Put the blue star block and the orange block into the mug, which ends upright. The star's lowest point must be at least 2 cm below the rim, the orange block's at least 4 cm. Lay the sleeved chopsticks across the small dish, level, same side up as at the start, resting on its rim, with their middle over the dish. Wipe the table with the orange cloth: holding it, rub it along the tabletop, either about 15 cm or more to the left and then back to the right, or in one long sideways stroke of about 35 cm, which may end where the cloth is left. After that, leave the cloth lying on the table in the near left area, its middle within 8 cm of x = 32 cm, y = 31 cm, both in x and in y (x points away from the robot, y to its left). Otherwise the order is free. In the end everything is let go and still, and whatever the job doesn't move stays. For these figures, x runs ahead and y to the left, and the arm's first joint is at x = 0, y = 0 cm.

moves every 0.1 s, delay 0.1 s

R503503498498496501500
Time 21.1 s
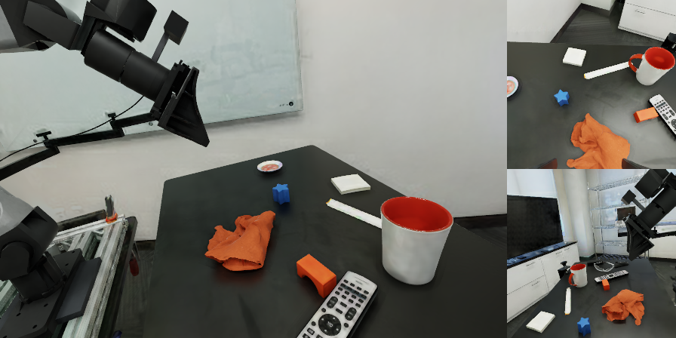C524 R472530357572566523530500405074

R506507496495493502500
R513515492490484504500
R519524487485478507500
R523534483480471509500
R522539483477465511500
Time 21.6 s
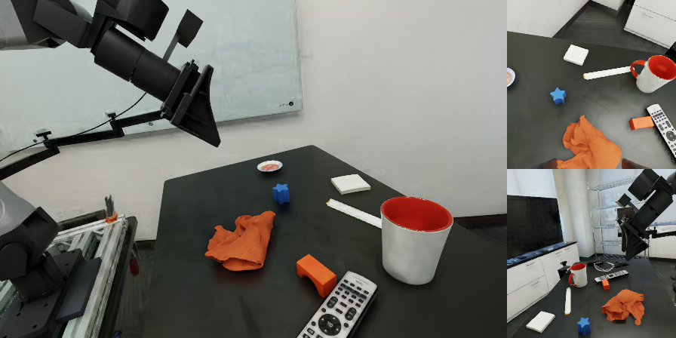C524 R477532354568569525542492410074

R520540483475461512500
R519539482474460512500
R518539481474459512500
R516539479474459513500
R516540478474459514500
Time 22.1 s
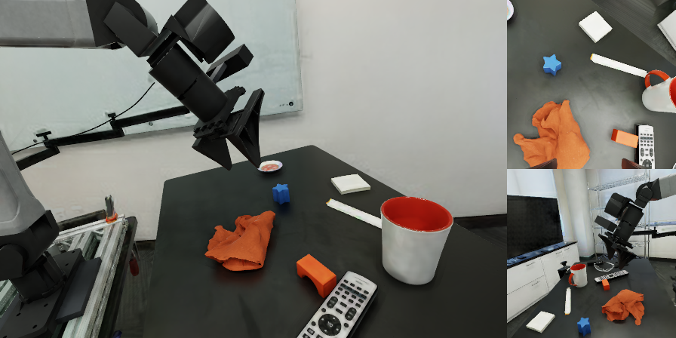C524 R489544348548583528577475441074

R516541477474460514500
R515541476474460514500
R515541473473461515500
R515541471473461515500
R516540470473461514500
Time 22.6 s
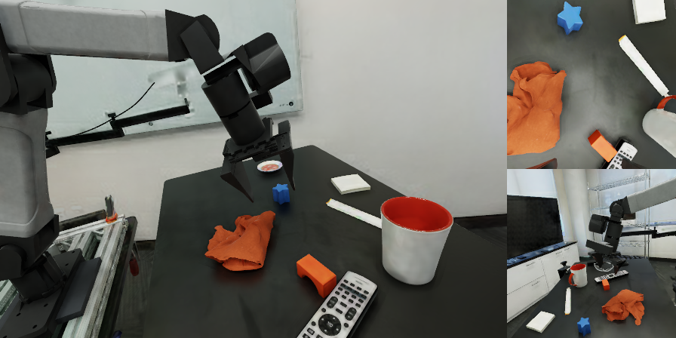C524 R500556341527594519596474491074

R514539470473462514500
R514537470474464514500
R511532474477469513500
R509528477480474512500
R504523480484480510500
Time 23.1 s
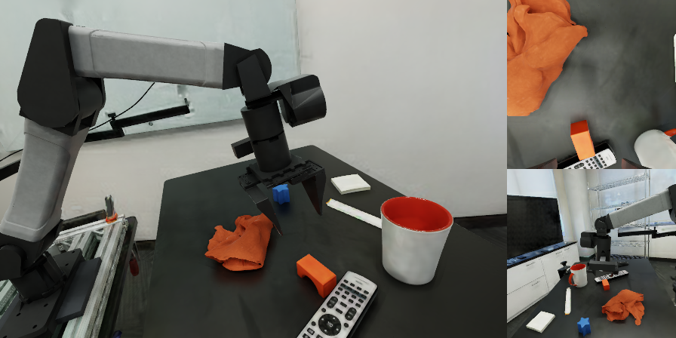C524 R509568334514599500592487537074

R502520483487484509500
R498516487491490508500
R496514490494494507500
R495513492496497506500
R493513493497499506500
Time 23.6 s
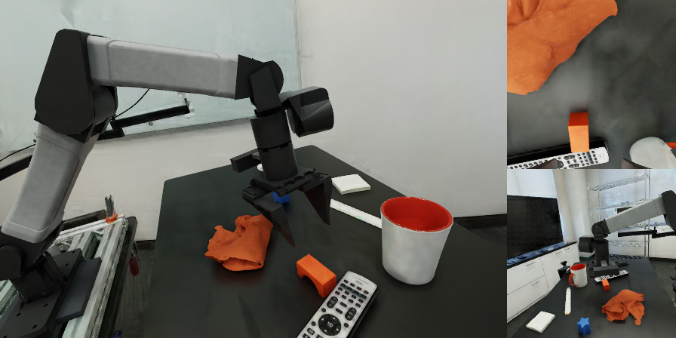C524 R512570331511599491585495552074

R493513493498500506500
R493513493498500506500
R494513494499500505500
R496509496499500504500
R497504498
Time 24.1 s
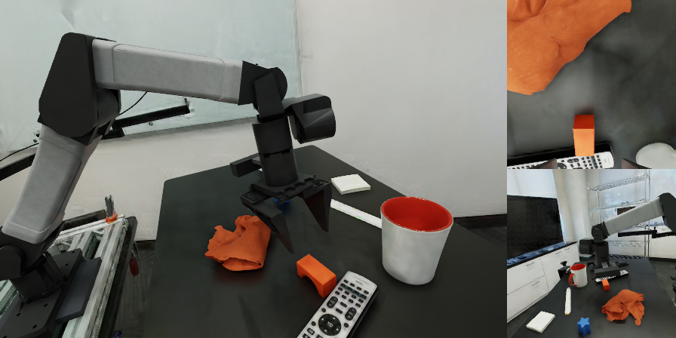C524 R511572329507599489585500553074

hold
hold
hold
R501499501
R501499501
R501499501
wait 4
R500496501501500496480
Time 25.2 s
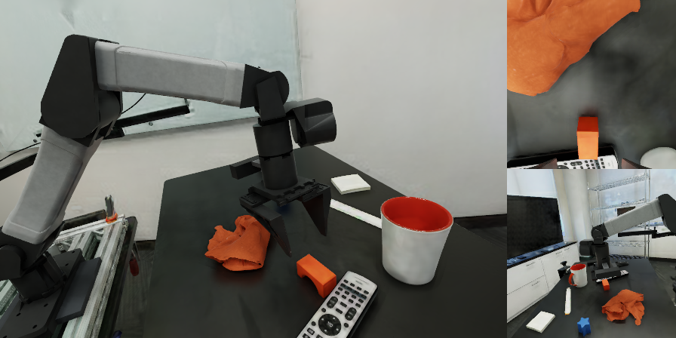C524 R510573329505599489585501553074

R499494500501499493480
R498509500501499495485
R499519499501499497500
R505522500501500497494
R505525500501500499500
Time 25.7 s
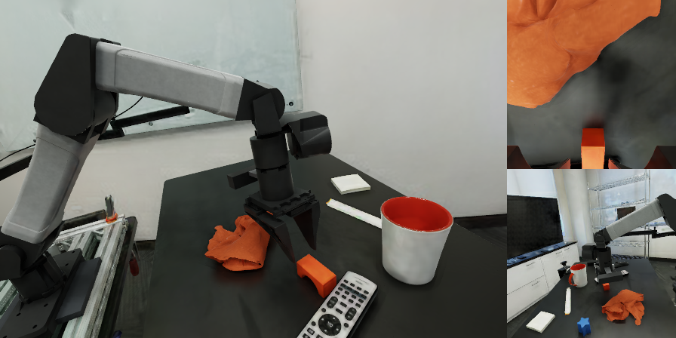C524 R508579329506599489585501553046

R503523500
R500523499
R497518499
R496512499
R497509499
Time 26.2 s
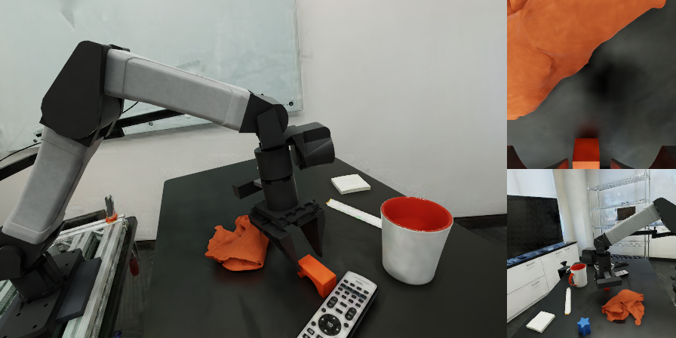C524 R510583329507599489585500553048

R496509499
R495509499
R495509499
R496508499
R498505499
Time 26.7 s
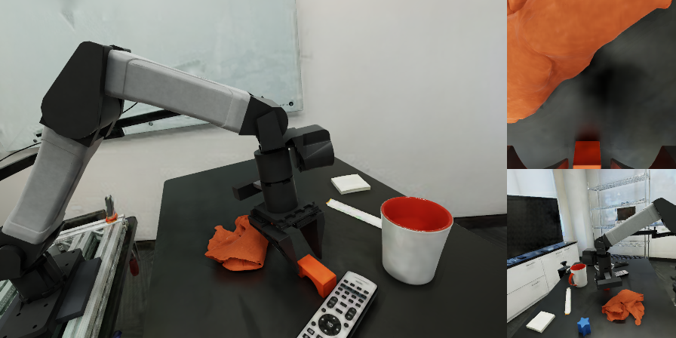C524 R510585329507599489585500553048

R499503500
R499502500
hold
hold
hold
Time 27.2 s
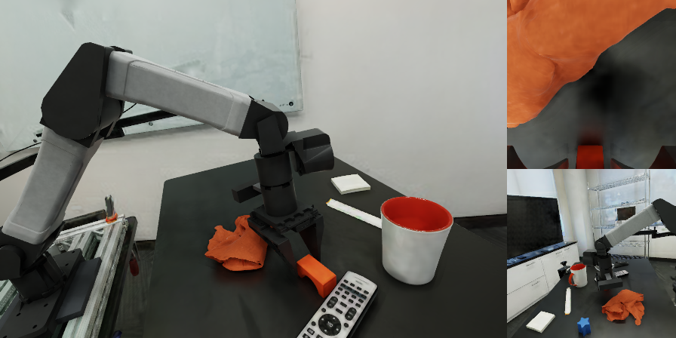C524 R509586328506599489585500553048

hold
R500499500500500500460
R500500500500500500460
R500500500500500500465
R500500500500500500474
R500500500500500500474
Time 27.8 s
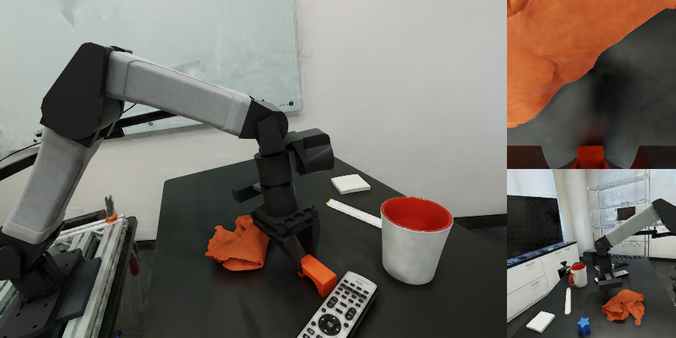C524 R509586328506599489585500553027

R500500500500500500474
R502478500500500497490
R504457500500500494490
R503435499501501494490
R504412499502502493490
R511411499508512490490
R512422498514522489490
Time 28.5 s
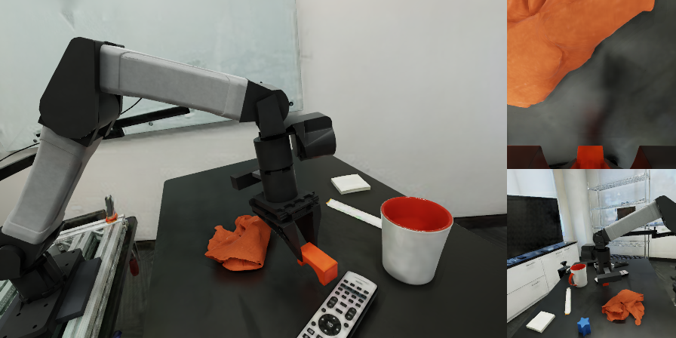C524 R511575329507599491585499552027

R509449498520530491490
R506475498523535494490
R506492501525537496490
R508497505527538496490
R511477507528538490490
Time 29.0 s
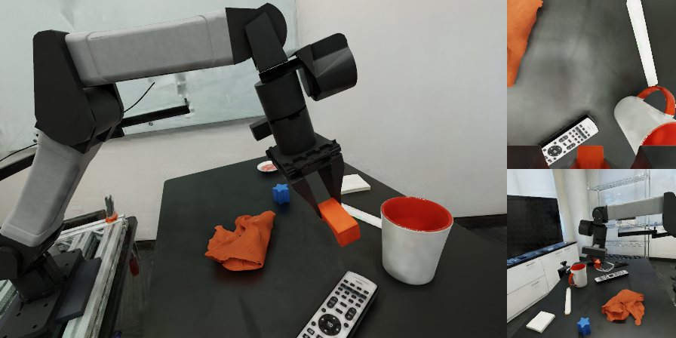C524 R519557326523597507596476517027

R516453507528539483490
R522447505528539480490
R526444505527540478490
R527443504527540477490
R527446504527540477490
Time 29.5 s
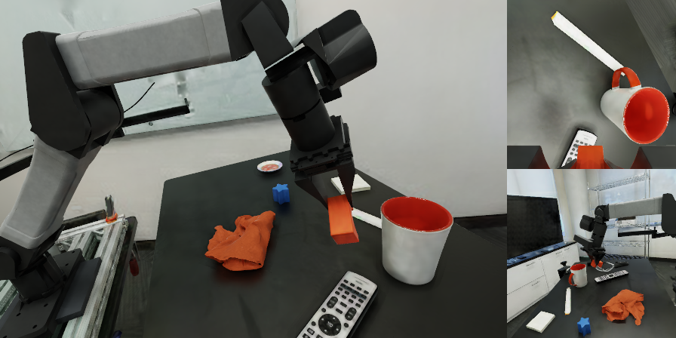C524 R524553326540589520588469464027

R525452504528539478490
R526456503529539479490
R528457502529540478490
R529455501528540478490
R529453499527540477490
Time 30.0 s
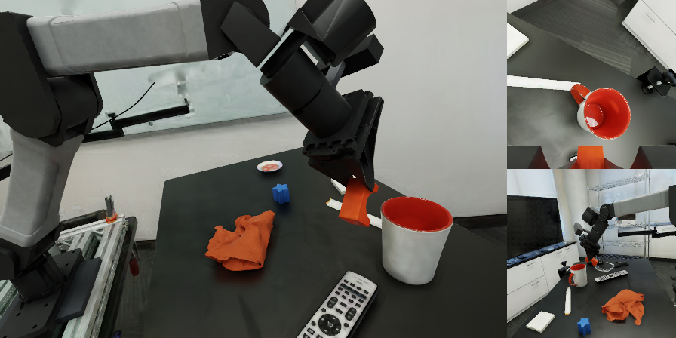C524 R532548327564575519554474420027

R528450498526540477490
R524451498524536478490
R521452499521531480490
R516456499516524483490
R512458500513519485490
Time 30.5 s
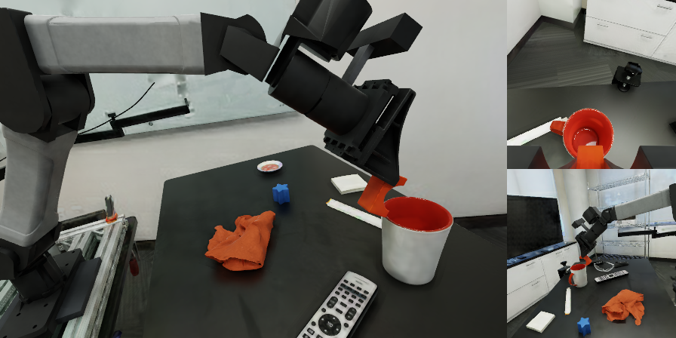C524 R540544325580560506513493401027

R509478502508513491490
R507497503505508496490
R504499504503505498490
R503499505502503499490
R502499505
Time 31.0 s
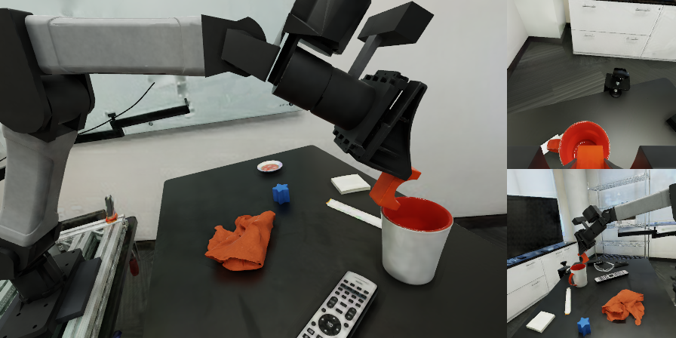C524 R543542324583555500500500400027

R502499505
R502498506
R502498505
R502498505
R502498503
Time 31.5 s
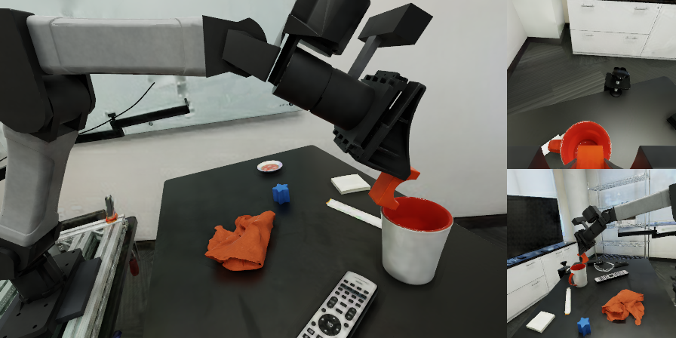C524 R543542325583555499499501400027

R502497501
R502496499
R502496499
R502496499
R502495499
R501495499
R501496499
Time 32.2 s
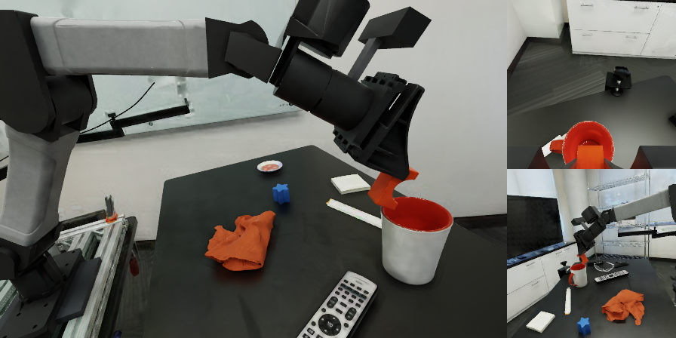C524 R543543326583555499498501400027

R500498500
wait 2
R508499500
R517500500
R527505501
R528514501500500502490
